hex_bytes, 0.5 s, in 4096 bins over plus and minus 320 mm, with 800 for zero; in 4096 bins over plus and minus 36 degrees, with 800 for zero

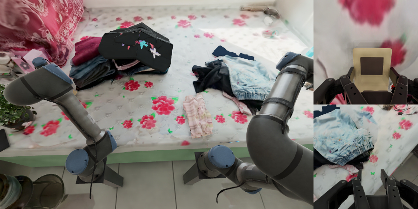R 767 591 510, 29 90 32, 74 0 -67, 43. L -759 960 756, 0 100 -1, 35 0 93, 76. Camera 992, 0 84 55, 100 0 0

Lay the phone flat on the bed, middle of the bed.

8008008008008008008196295C97237F4805C6B502
